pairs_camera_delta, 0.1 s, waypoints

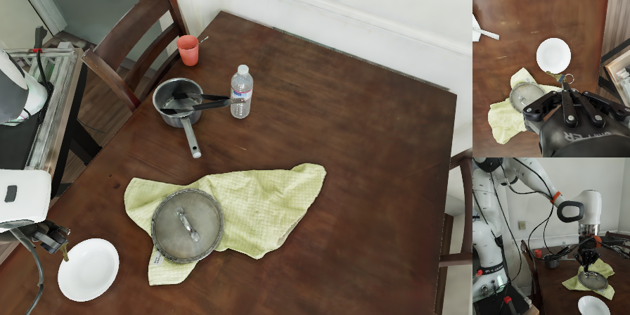R -330 141 477, -4 45 89, -83 -51 22, 2. Camera 705, 3 -45 -89

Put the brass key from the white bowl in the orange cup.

position x=+30 y=-20 z=+14 rotation rx=+0.5 ry=-3.5 rz=-4.4 grip=-1
